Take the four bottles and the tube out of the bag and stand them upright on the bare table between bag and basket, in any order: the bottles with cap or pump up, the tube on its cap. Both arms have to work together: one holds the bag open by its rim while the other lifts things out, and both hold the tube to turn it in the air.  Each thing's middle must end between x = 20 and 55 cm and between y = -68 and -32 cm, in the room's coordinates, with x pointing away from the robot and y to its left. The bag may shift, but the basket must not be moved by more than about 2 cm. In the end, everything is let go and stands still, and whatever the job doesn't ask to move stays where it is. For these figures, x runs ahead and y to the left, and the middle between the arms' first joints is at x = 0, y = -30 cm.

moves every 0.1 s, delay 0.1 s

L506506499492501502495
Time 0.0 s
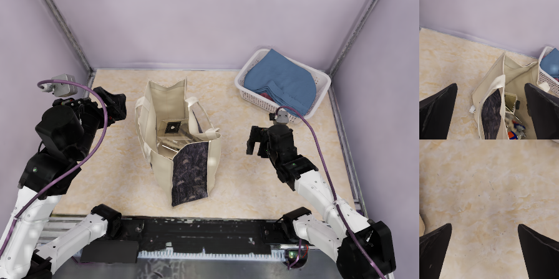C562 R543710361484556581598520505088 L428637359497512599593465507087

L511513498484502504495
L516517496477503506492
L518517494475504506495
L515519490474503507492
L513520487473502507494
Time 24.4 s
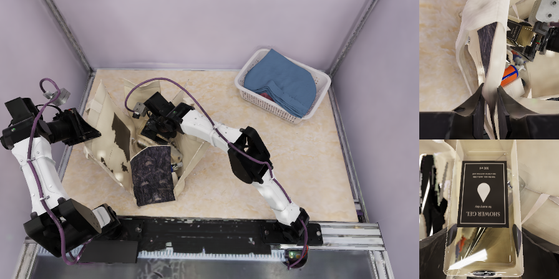C562 R452720378451581533536485592074 L407678357535565568588452501012

R484424503511499516490 L498500501
R484426505511498516490 L497500502
R484427505512498516490 L497500502
R484428506512498516490 L497500503
R483430507513497516490 L496500504
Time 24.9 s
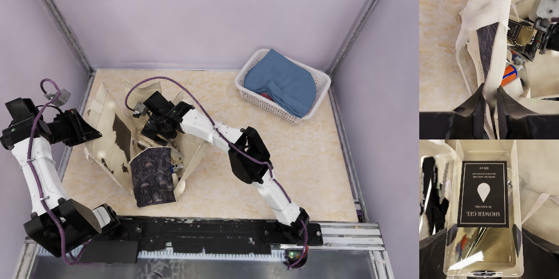C562 R452719377452582532538487591074 L408679357536565567587451501012

R481408503513499521490 L496500504
R483411503513499520490 L496500504
R486417503512500519490 L496500504
R489420501509503520490 L497500504
R491449501503506516490 L496500504
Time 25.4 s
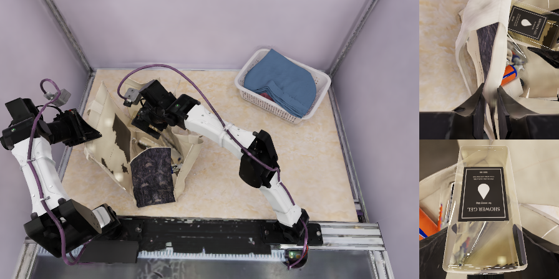C562 R447690374436566538537483591074 L408679357535565567587451501012

R492477501496509512490 L496500504
R490491499492511510490 L496500504
R491490498491511510490 L497500503
R492477498492512513490 L497500503
R510469501493514513490 L497500503
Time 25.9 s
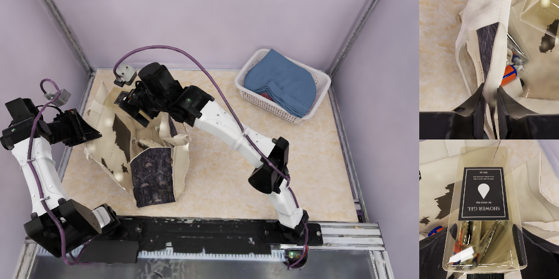C562 R442661367422546542542490590074 L408679357535565567587451501012

R527465505493516513490 L497500503
R541482513493517507490 L497500503
R547503520493517502490 L497500503
R544529526491516496490 L497500503
R526553534490515491490 L498499502
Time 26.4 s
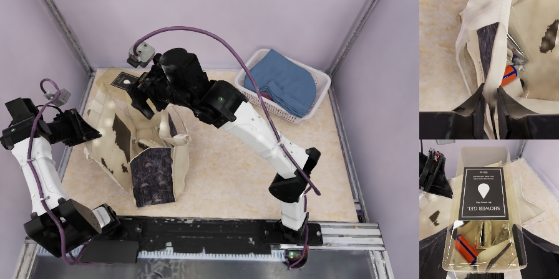C562 R455635358416530546547498588074 L407679357535565568587452501012

R507565539489513490490 L498499502
R492570537489511489490 L498500502
R487570534489510489490 L498499502
R487565533490509490490 L499499501
R486562533491509491490 L499499501
